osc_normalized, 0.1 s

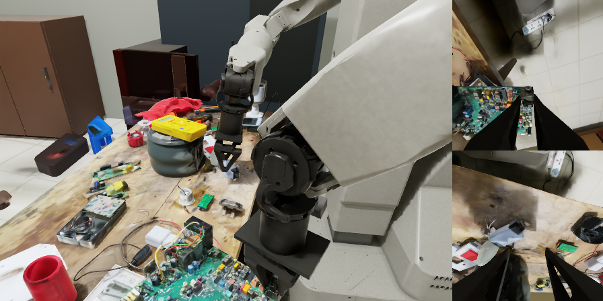R 408 140 57, 13 6 -99, -8 100 5, 62. L 286 507 88, 0 1 -100, -87 50 1, 22. Camera 323 773 451, 11 -86 -49, -99 -13 0

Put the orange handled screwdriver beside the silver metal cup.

[0.018, -0.150, 0.005, 0.014, -0.027, 0.106, -0.12, 0.000, 0.000, 0.000, 0.000, 0.000, 0.000, 1.00]
